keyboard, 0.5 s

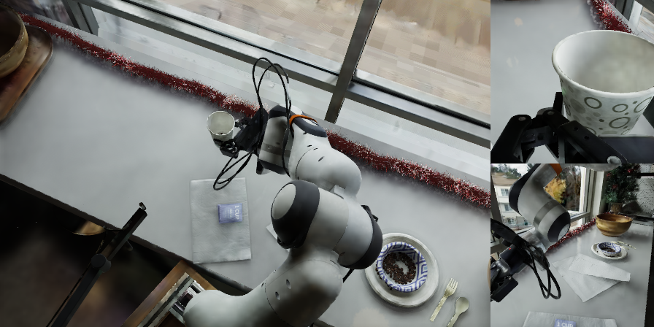R -58 1142 688, -79 38 49, 52 -3 86, 77. Camera 1270, 1 89 45, 100 -1 0

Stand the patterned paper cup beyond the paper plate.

-
